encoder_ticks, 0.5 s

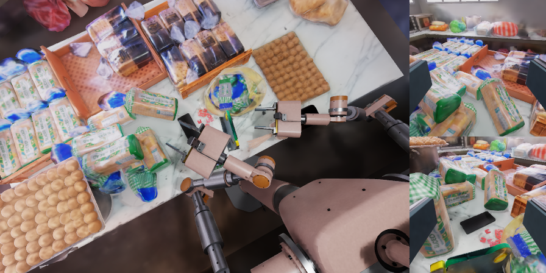R joints 138 -67 -136 -114 48 47 10, 426 9 333, 51 83 -22, 85 -52 0, 69. L joints -131 -91 160 -125 63 132 -45, 489 328 490, 82 55 -17, 56 -83 -1, 74. Camera 372 288 1048, 12 -7 -99, -46 -89 0
3624,1281,495,747,2591,2581,2163,69,553,1017,3869,627,2766,3547,1532,74

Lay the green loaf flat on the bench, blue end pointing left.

3562,1449,564,705,2657,2556,2139,68,789,834,3932,713,3203,3467,1636,73
